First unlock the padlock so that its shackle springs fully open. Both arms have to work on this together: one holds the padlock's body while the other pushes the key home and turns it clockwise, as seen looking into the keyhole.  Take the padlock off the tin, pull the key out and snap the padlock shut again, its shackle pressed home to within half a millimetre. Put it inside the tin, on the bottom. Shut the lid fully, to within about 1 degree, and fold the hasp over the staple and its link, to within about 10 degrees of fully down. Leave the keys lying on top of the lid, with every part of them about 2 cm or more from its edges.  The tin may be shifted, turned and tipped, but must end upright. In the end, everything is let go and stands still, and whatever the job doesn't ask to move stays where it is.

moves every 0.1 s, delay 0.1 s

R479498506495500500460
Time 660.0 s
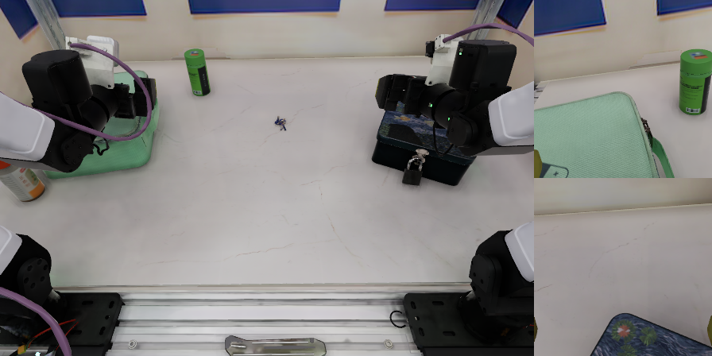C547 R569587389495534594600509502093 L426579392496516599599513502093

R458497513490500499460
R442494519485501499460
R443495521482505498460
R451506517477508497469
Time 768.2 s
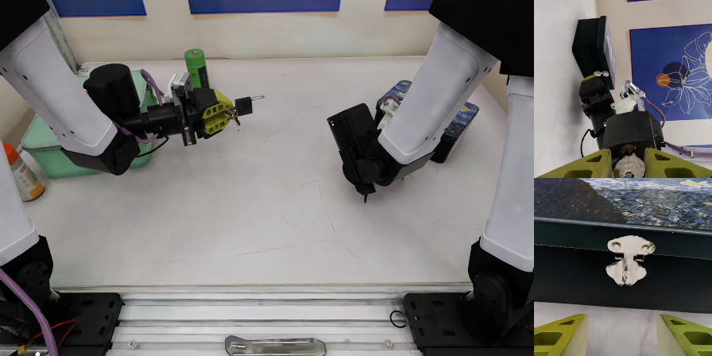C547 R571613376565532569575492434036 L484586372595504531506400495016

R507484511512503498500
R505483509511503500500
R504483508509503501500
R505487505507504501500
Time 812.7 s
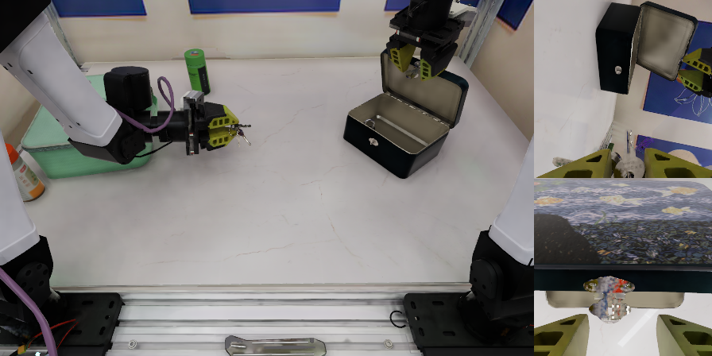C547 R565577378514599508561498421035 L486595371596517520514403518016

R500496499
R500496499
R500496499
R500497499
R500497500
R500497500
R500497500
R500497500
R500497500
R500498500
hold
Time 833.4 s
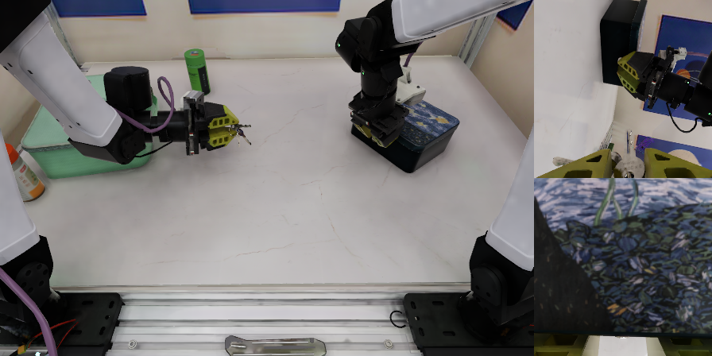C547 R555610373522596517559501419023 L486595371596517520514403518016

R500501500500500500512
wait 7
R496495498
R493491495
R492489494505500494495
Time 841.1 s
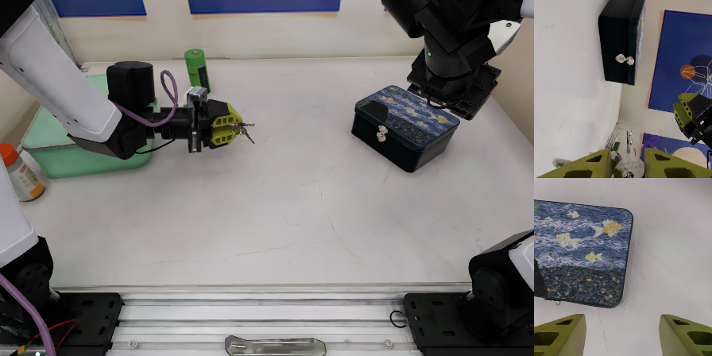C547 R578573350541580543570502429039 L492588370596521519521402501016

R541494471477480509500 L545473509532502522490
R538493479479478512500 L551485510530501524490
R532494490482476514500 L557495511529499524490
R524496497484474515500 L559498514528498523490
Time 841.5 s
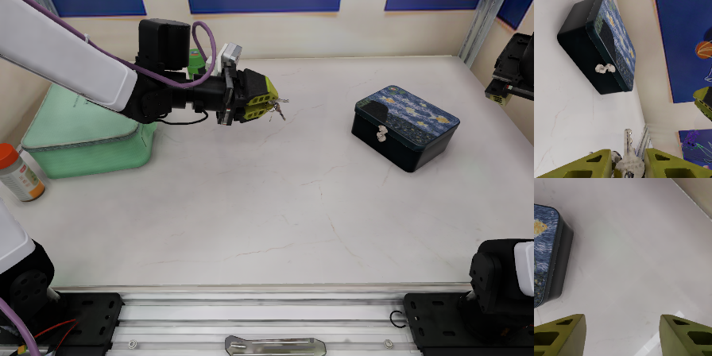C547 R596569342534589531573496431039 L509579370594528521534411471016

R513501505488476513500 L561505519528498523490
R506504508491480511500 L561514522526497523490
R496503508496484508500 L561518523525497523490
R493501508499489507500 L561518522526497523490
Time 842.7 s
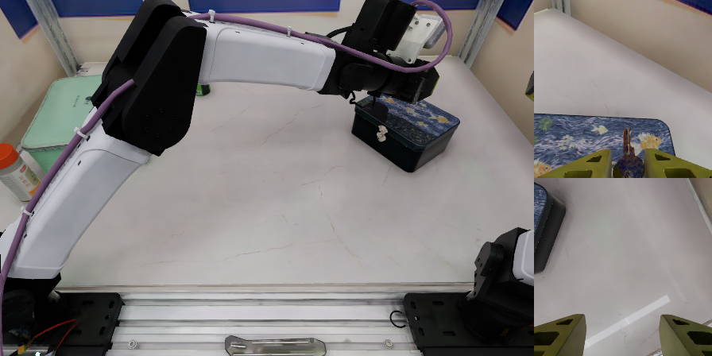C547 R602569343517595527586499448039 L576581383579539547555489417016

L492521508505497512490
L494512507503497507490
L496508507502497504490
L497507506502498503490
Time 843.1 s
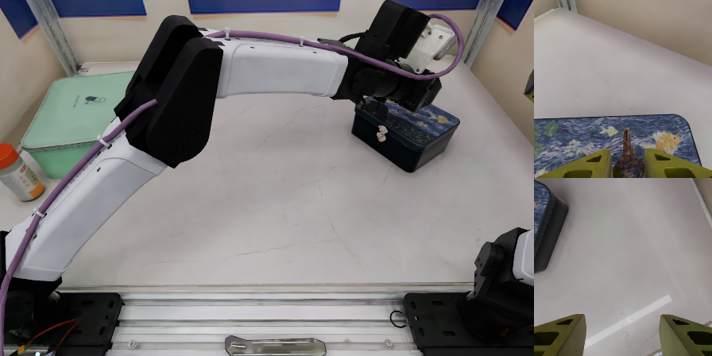C547 R601570343517595527586499449039 L575585384575544549556497417016

L498506505
L499506503
L500505502
L501503501
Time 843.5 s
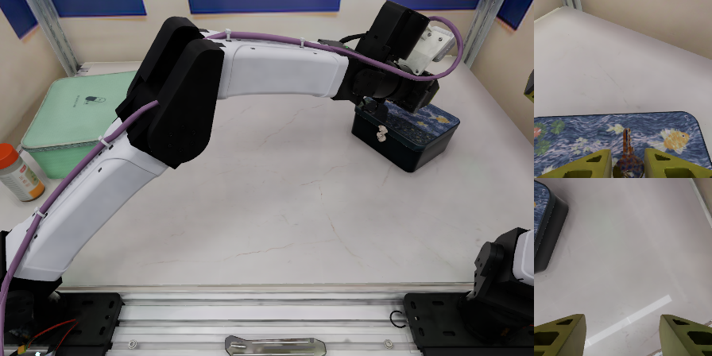C547 R601570343517595527586499449039 L574586385574544551557500418016

hold
hold
hold
hold
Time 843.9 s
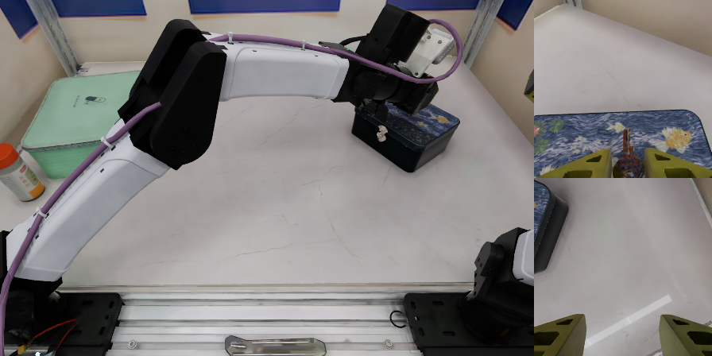C547 R601570343517595527586499449039 L574586385574545551557500418016

L496502503
L492506506
L490509508
L487512511
L488510512
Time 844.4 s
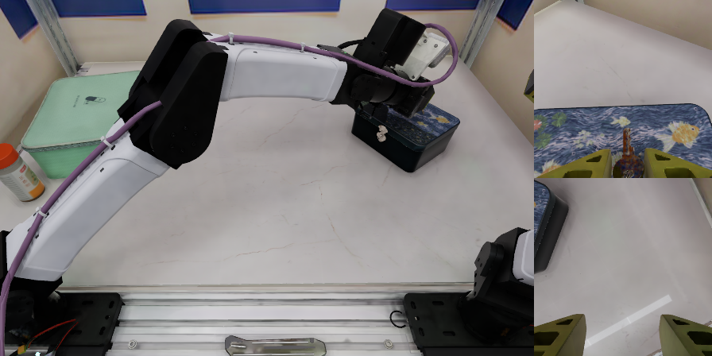C547 R601570343517595527586499449039 L572590387573546551558500418016

L490507510
L496499506501502496490
L499498503501503496490
L500499501501503496490
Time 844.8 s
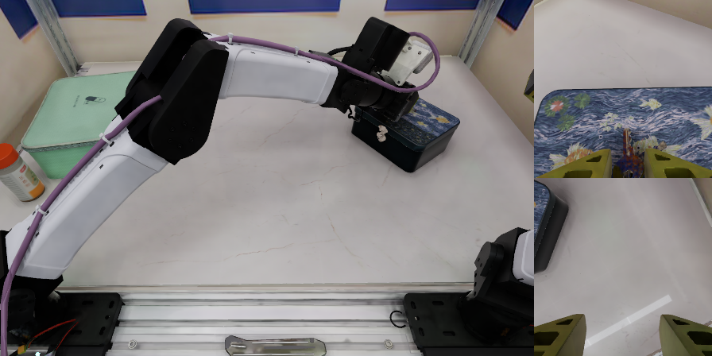C547 R601570343517595527586499449039 L569593390571547552559501419016

L499502502501503497490
L498506502501502497490
L498507503501502497490
L498509502500502498490
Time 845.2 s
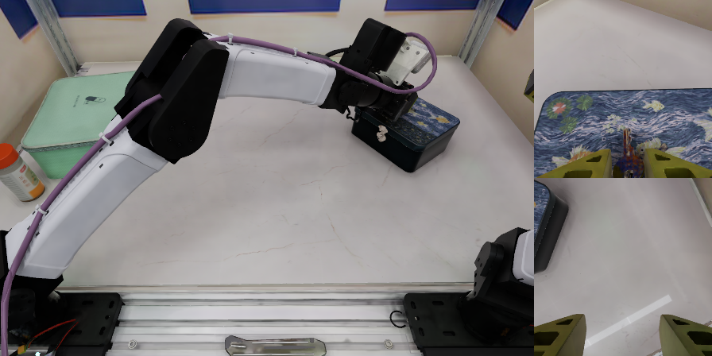C547 R601570343517595527586499449039 L569594391572546552559501419016

L499506501500502498490
L500506500500503498490
L500506499500503498490
L500506499500503498490
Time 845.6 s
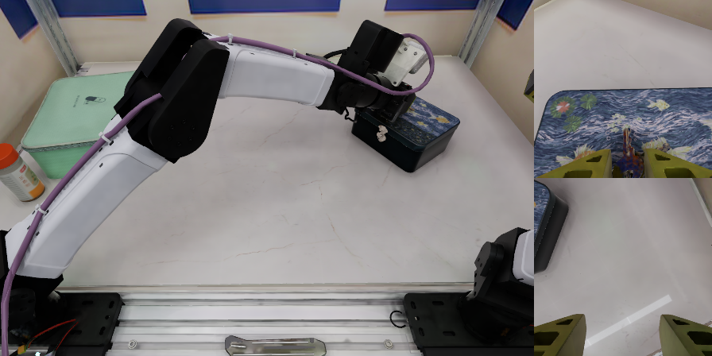C547 R601570343517595527586499449039 L569594391572545553559500419016

L500507499
L500506499
L499505500
hold
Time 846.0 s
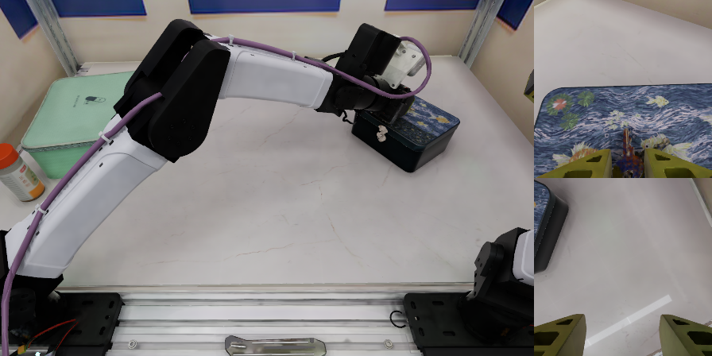C547 R601570343517595527586499449039 L569595391573545551557500418016

hold
hold
L499502499
hold
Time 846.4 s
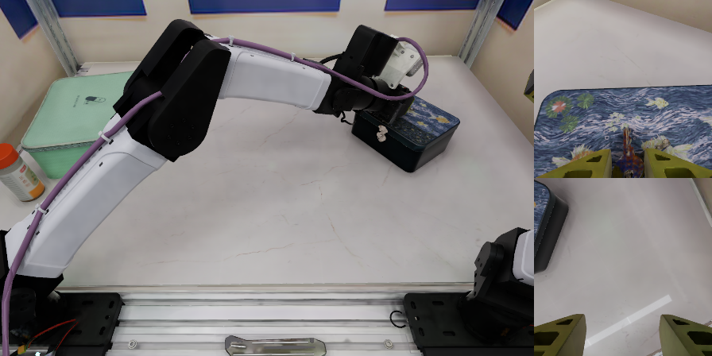C547 R601570343517595527586499449039 L569595391574544551557499418016

hold
hold
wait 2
L499501499499499501526
L500501499499499501526
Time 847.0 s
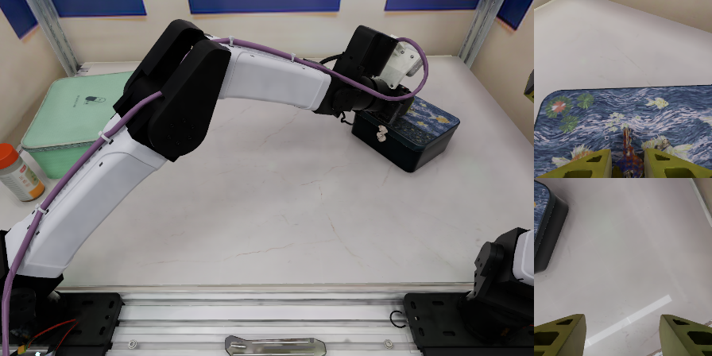C547 R601570343517595527586499449039 L569595391574544551557499418020

L500501499499499501520
hold
hold
hold
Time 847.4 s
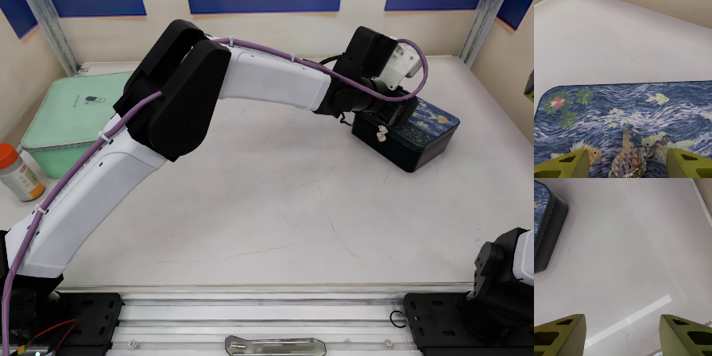C547 R601570343517595527586499449039 L568596391574545551557499418040

L500497501
L501496501
L501496501
L501496501
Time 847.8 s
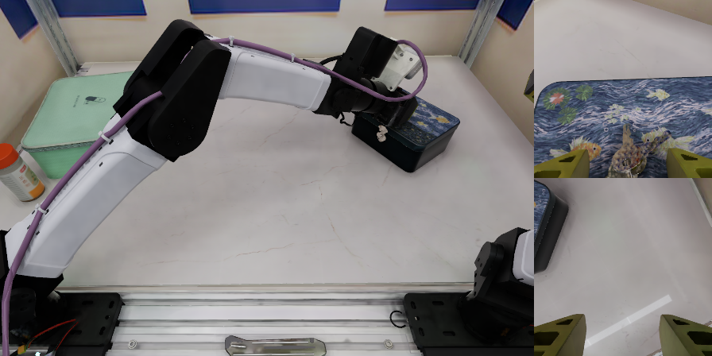C547 R601570343517595527586499449039 L568597391573546550557499418040

L501495502
L501495502
L501496501
L501496501
L501498500
L500498501
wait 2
L499486499
L498473498
L492460492
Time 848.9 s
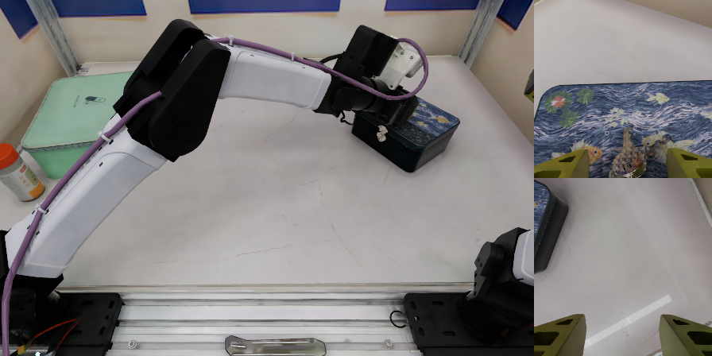C547 R601570343517595527586499449039 L568596391573546550557499418040

L485447487
L473438476
L463433468502500497500
L462443464503501497500
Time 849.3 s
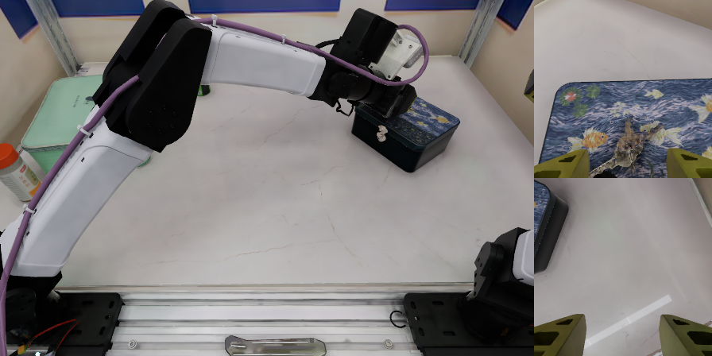C547 R601570343517595527586499449039 L561587387572549550558499418040

L467454465503501496500
L473466469503501496500
L482475477503501496500
L484476481503500495500
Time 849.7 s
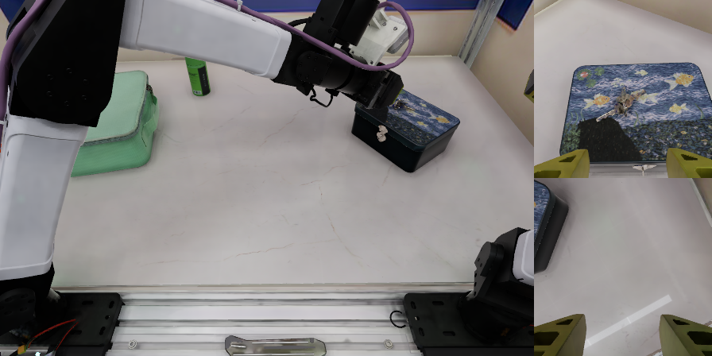C547 R601570343517595527586499449039 L551580377571550549557499418040

L486475483504500495500
L485474482504500495500
L488471484504501494500
L490471486504501494500
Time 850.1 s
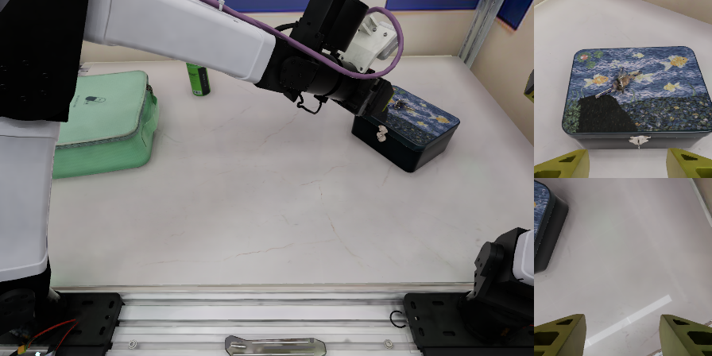C547 R601570343517595527586499449039 L546578373571550550557500418040

L491474488504501494500
L492477489504500495500
L492478488504500495500
L492478488504501495500
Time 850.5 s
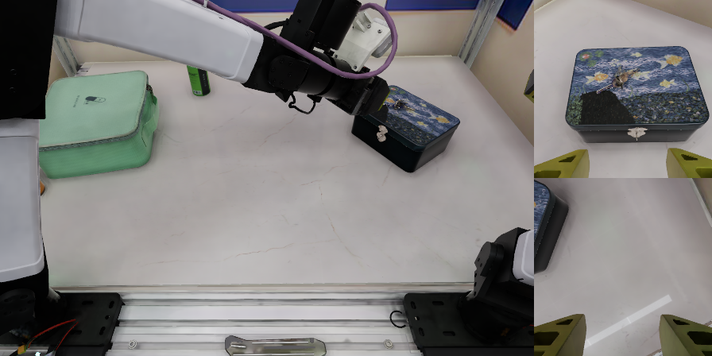C547 R601570343517595527586499449039 L544577372571549550558500418040

L492477489503501495500
L494477492503501495500
L496478493503501495500
L497481494503501495500
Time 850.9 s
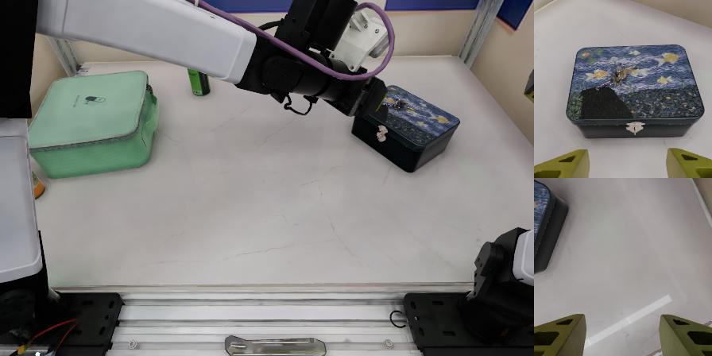C547 R601570343517595527586499449039 L543576370571549550558500418040

L497483494503501495500
L497482494503501495500
L497481494503501495500
L499481495503501495500
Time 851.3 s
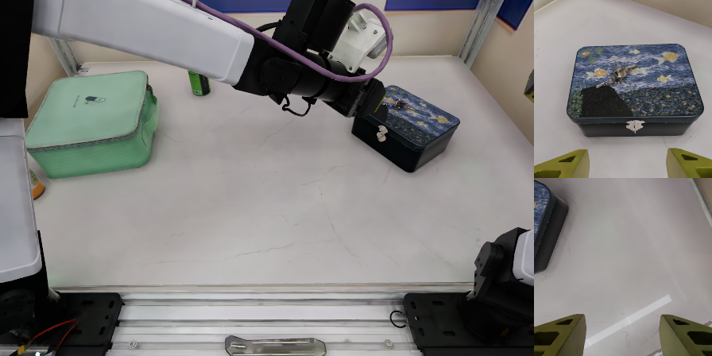C547 R601570343517595527586499449039 L542575370572548550558500418040

L501485497502501496500
L501495498
L500503499
L500506499
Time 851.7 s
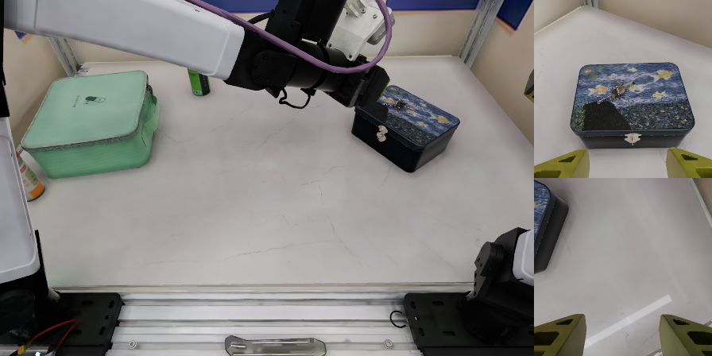C547 R601570343517595527586499449039 L542570369574543551557499418040

L500505500
L500504500
L500504500
L500504500
L500504500
L500504500
L500504500
L500504500
L500504500
L500504500
L500504500
L500504500
L500503500
L500503500
L500503500
L500503500
L500503500
L500503500
L500503500
L500502500
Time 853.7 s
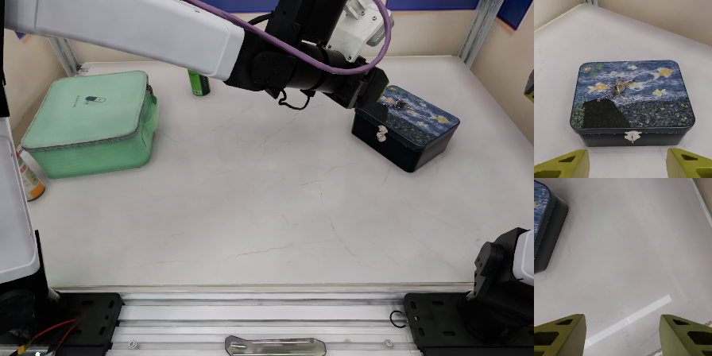C547 R601570343517595527586499449039 L542571369574544551557499418040

hold
hold
hold
hold
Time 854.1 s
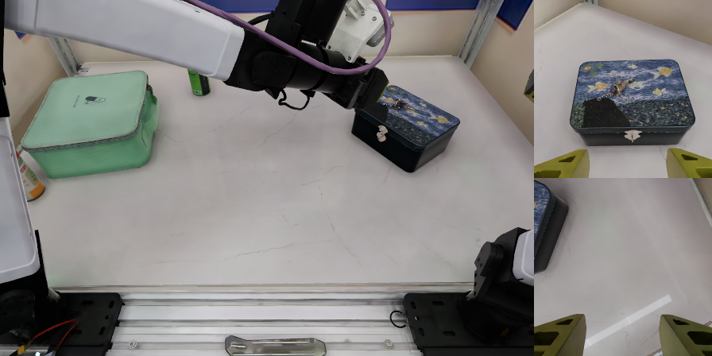C547 R601570343517595527586499449039 L542571369574544551557499418040

done
